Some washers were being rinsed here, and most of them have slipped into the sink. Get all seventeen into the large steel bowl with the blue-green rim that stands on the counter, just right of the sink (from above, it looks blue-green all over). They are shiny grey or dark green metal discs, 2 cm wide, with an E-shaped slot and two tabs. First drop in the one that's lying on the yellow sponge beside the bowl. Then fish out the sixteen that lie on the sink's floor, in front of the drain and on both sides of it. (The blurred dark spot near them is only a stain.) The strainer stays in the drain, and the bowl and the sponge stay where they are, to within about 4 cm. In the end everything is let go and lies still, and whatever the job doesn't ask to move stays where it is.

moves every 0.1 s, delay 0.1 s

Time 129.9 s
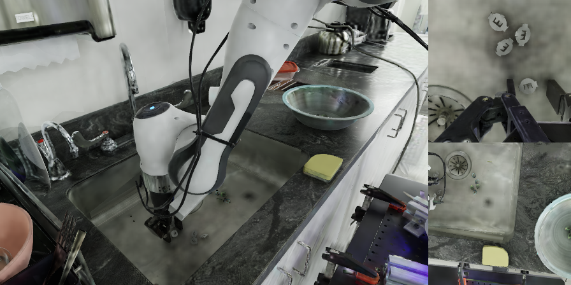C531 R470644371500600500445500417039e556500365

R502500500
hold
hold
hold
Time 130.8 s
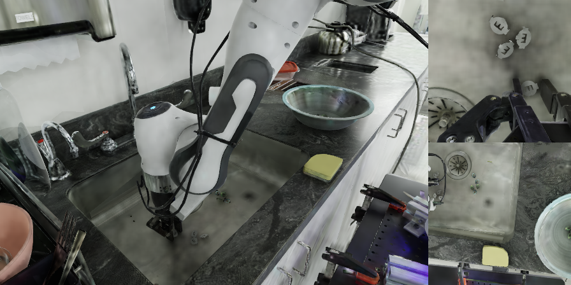C531 R471644371500600500444500417021e556500365

R499500500500500500479
R499500500500500500479
R499500500500500500479
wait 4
R499485500
R499470500
R509450506500501500490
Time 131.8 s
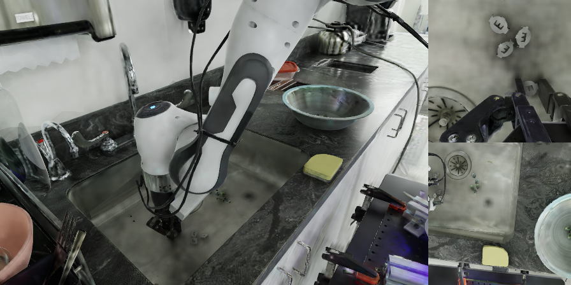C531 R470643371500600500444500417021e557498364

R520435511499503500490
R538431518498504499490
R551432524498504499490
R561438528498503499490
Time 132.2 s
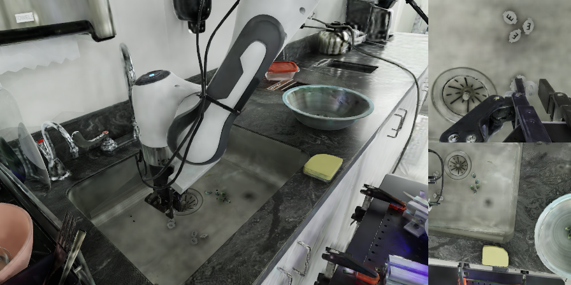C531 R474624378500600502441502420021e566486364

R566443529497503500490
R568448529497503500490
R569451529497502500490
R561459524498502500490
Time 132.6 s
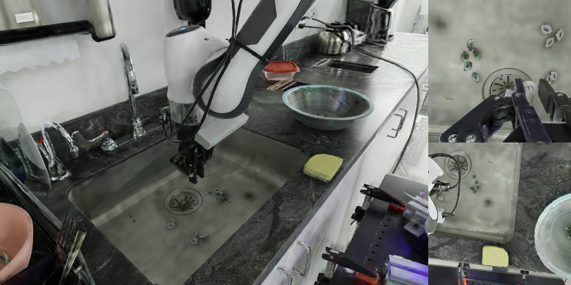C531 R489610388500600502437502423021e579474364

R553465519498502500490
R545472515498502501490
R541475514498502501490
R540477517
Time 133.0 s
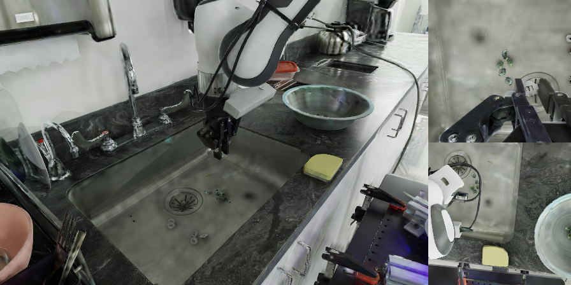C531 R505599397501600501433501426021e593465360

R540477519498502501490
R540477521
R539477521499502501490
R539478521499502501490
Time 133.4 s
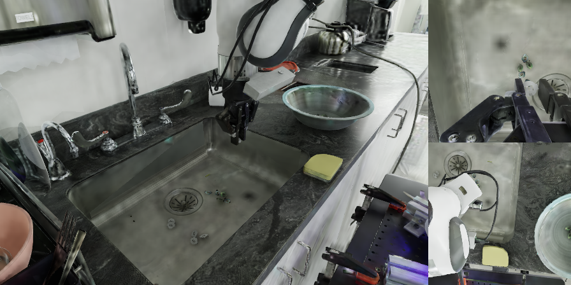C531 R514593403501600501430501429021e601462358

R538479520499502501490
R538480520498502502490
R538481521498502502490
R539482522499502502490
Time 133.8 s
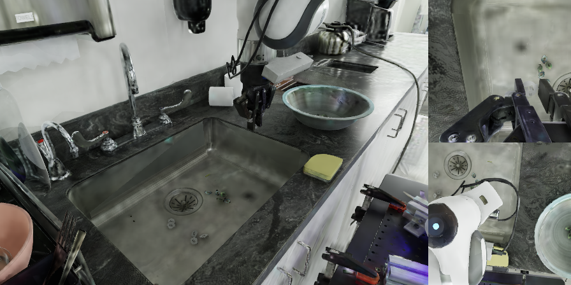C531 R525587411502600501427502432021e608459355

R539483522499502502490
R539484522499502502490
R538485522499502502490
R538486522499502502490
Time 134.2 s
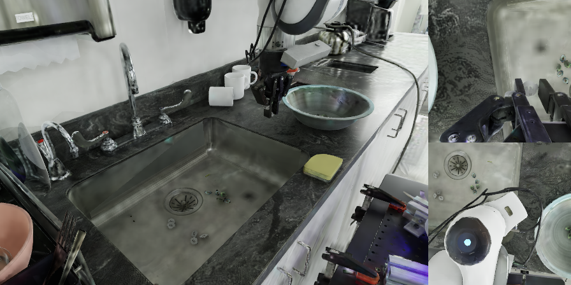C531 R539582420501600501423502436021e615458351

R538487523499502501490
R538489523499502501490
R538491524499502501490
R539493526500501501490
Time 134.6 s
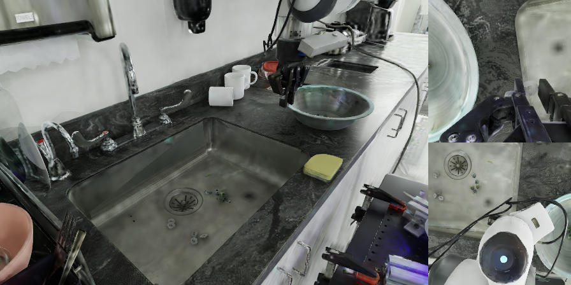C531 R549579426501600500420501440021e619457350

R540495527500501501490
R540498527500501501490
R541500527500501500490
R540504527501501500490
